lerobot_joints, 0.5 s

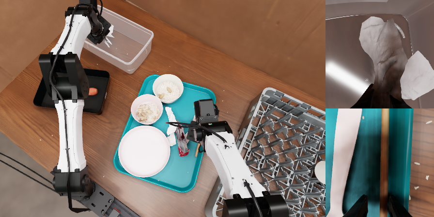R joints 38 126 87 -38 5 22, 376 23 21, 25 9 -96, 27 -96 -2, 19. L joints 35 155 142 -48 0 -49, 524 598 53, 40 26 -88, 92 -17 36, 9. Camera 133 27 773, 31 21 -93, 55 -84 -1
{"right_j1.pos": 38.4, "right_j2.pos": 126.3, "right_j3.pos": 86.9, "right_j4.pos": -38.2, "right_j5.pos": 4.8, "right_j6.pos": 21.9, "right_grip.pos": 21, "left_j1.pos": 34.7, "left_j2.pos": 155.2, "left_j3.pos": 142.0, "left_j4.pos": -48.4, "left_j5.pos": -0.1, "left_j6.pos": -49.3, "left_grip.pos": 10}

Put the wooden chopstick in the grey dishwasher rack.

{"right_j1.pos": 38.4, "right_j2.pos": 126.6, "right_j3.pos": 87.1, "right_j4.pos": -39.2, "right_j5.pos": 5.2, "right_j6.pos": 21.7, "right_grip.pos": 20, "left_j1.pos": 34.7, "left_j2.pos": 155.2, "left_j3.pos": 142.1, "left_j4.pos": -48.4, "left_j5.pos": -0.1, "left_j6.pos": -49.3, "left_grip.pos": 8}
